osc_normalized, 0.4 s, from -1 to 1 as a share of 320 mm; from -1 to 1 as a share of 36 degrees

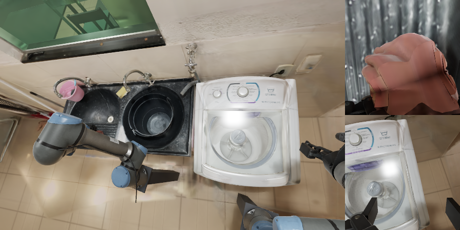R 369 -434 437, 50 2 -87, 0 -100 -2, 87. L 153 862 -24, -17 -4 -98, -96 -23 17, 72. Camera 192 -156 1120, 23 35 -91, 30 -91 -28

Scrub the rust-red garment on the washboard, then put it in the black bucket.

[0.000, 0.000, 0.000, 0.000, 0.000, 0.000, -1.00, -0.013, -0.005, 0.002, 0.000, 0.000, 0.000, 0.26]
